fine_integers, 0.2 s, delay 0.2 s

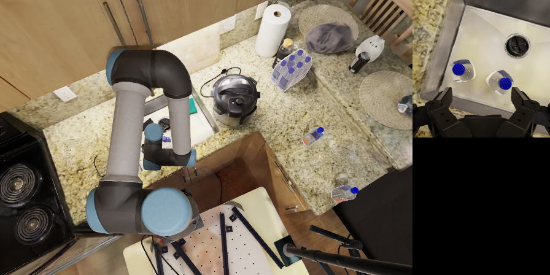R 430 1 275, 29 10 -95, 35 -94 1, 85. Camera -81 -73 1458, 33 -15 -93, -41 -91 0
42957,114,27510,-30073,-5438,-4691,8483

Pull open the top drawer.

40396,9595,25165,-30012,-8711,-2740,8500
